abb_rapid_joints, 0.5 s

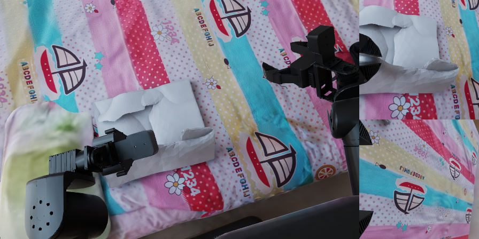R joints 7 -10 -16 -115 10 46 41, 479 -332 162, 77 23 -59, 29 -96 -1, 94. L joints -8 40 -37 -128 -37 41 -70, 361 91 164, 21 -43 -88, -97 6 -25, 9. Camera 160 54 929, 29 -10 -95, -34 -94 0
T_ROB_R: MoveAbsJ [7.5,-9.5,-15.7,-114.6,10.1,46.2,40.7], vmax, fine, tool0;
T_ROB_R: g_MoveTo 94.4;
T_ROB_L: MoveAbsJ [-8.0,39.8,-36.7,-127.9,-36.5,41.5,-69.8], vmax, fine, tool0;
T_ROB_L: g_MoveTo 8.8;

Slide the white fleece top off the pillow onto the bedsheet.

T_ROB_L: MoveAbsJ [8.3,46.8,-34.6,-140.7,-40.8,41.5,-57.3], vmax, fine, tool0;
T_ROB_L: g_MoveTo 0.0;
